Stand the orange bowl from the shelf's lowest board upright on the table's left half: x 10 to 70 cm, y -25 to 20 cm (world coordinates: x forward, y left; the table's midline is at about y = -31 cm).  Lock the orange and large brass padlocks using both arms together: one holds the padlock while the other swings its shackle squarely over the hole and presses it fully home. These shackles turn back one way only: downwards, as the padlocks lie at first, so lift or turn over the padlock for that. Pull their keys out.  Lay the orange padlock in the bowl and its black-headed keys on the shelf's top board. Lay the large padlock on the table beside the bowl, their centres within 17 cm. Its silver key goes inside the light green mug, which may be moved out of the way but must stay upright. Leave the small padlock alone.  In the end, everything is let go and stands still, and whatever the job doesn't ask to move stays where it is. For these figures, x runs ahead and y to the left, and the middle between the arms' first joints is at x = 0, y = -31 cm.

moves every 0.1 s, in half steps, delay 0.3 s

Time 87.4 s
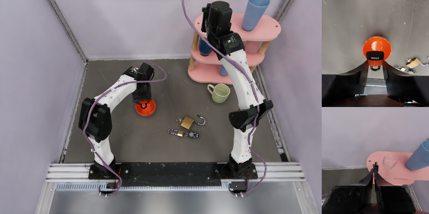C560 R542620427506511599600500494004 L465710377496596529599501511043

R493516507
R493516507
R493516507
R493516507
R495514507
R495512505
R496504501
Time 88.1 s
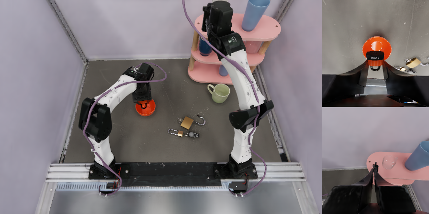C560 R542619427506511599600500494004 L465710377496596529599501511043

R498496498
R499492496
R498494498
R498496498
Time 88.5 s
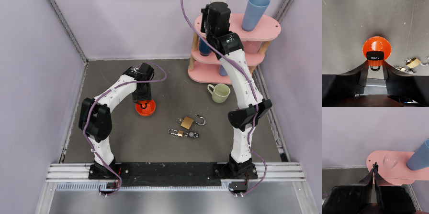C560 R542622428506513599600498494004 L465710377496596529599501511043

R500496498
R503502505 L501510504
R508506511 L503522509
R518520529502502500497 L506544513
R527534545502504500497 L511562522
R526544553 L513574522
